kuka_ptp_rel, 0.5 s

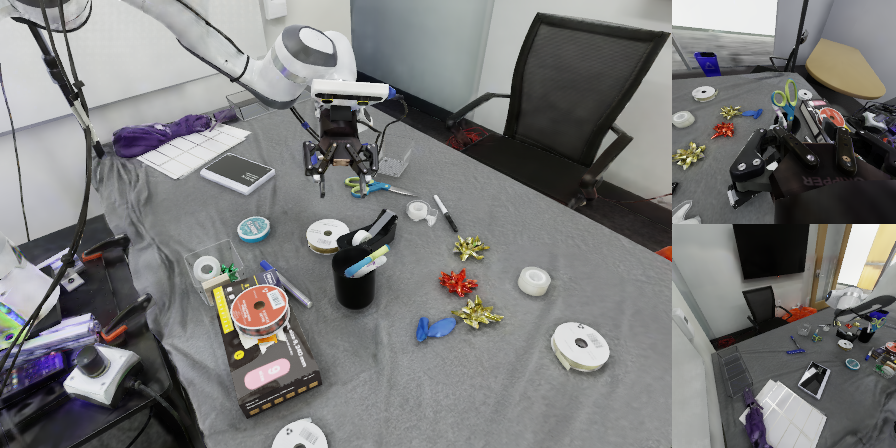R joints 19 50 -33 -84 -31 98 -66, 576 -258 210, -47 -75 -47, -87 46 15, 70. Camera 272 -725 628, 39 64 -66, 82 -56 -6

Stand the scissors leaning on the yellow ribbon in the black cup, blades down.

PTP_REL {A1 0.14, A2 0.05, A3 -0.20, A4 -0.08, A5 0.13, A6 0.10, A7 -0.06}
GRIP(70.2)
